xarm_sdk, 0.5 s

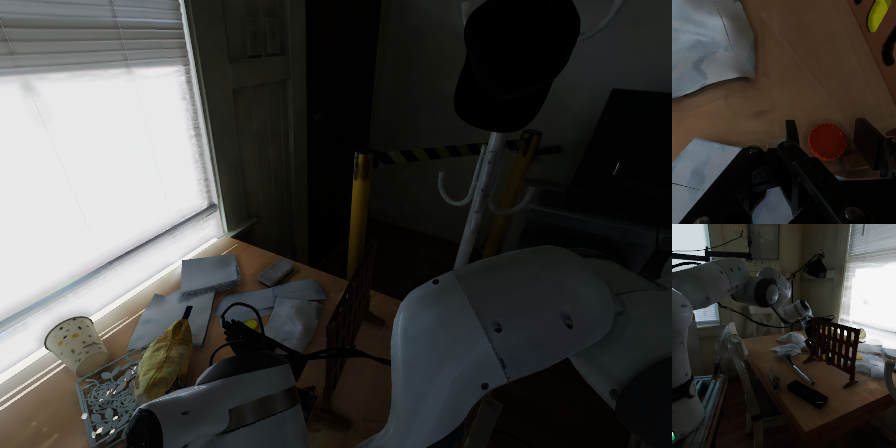R 588 364 40, 16 -71 -69, -97 -26 4, 48. Camera 288 590 642, 59 -61 -53, -71 -70 3
arm.set_servo_cartesian([588.3, 364.0, 40.1, 176.7, -46.5, -72.6])
arm.set_gripper_position(464)

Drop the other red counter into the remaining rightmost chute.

arm.set_servo_cartesian([584.0, 355.5, 26.1, 176.1, -46.0, -72.1])
arm.set_gripper_position(461)
